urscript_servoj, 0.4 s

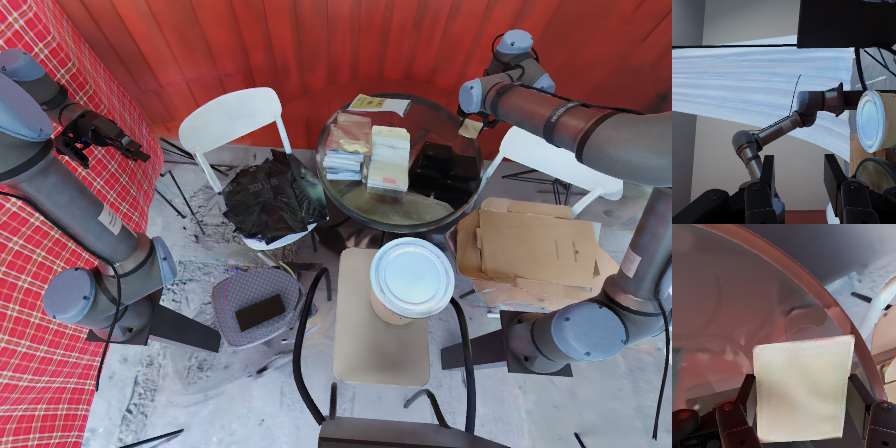R joints -68 -121 -86 -62 90 47, 668 -434 91, 0 -1 -100, -43 -90 0, 60. L joints -55 -104 -104 -152 61 -91, 330 473 301, -44 -90 0, 0 0 -100, 36. Camera -141 -25 946, 44 2 -90, 7 -100 1
servoj([-1.1859, -2.1172, -1.5044, -1.0892, 1.5708, 0.8182]) # right
rq_move(80) # right
servoj([-0.9557, -1.8220, -1.8109, -2.6528, 1.0714, -1.5920]) # left
rq_move(151) # left

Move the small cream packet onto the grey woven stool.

servoj([-1.0550, -2.0102, -1.4875, -1.2104, 1.5682, 0.6529]) # right
rq_move(197) # right
rq_move(149) # left
